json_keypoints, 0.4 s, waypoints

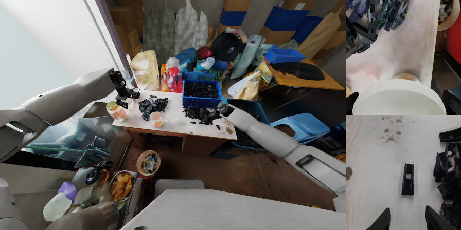R 564 -152 50, 11 60 -79, 98 -18 0, 37. L 622 378 202, 0 0 -100, -99 15 0, 88. Camera 158 58 714, 57 1 -82, 0 -100 -1
{"right": {"points": [550.5, -224.8, 144.8, 536.1, -147.2, 50.0, 591.9, -157.6, 50.0]}, "left": {"points": [622.3, 378.1, 322.5, 568.5, 386.2, 202.7, 675.0, 369.8, 202.3]}}

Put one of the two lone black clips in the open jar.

{"right": {"points": [552.5, -196.5, 125.1, 547.1, -118.3, 30.5, 597.5, -132.1, 30.6]}, "left": {"points": [622.3, 378.1, 322.5, 576.0, 385.0, 202.7, 667.4, 371.0, 202.3]}}
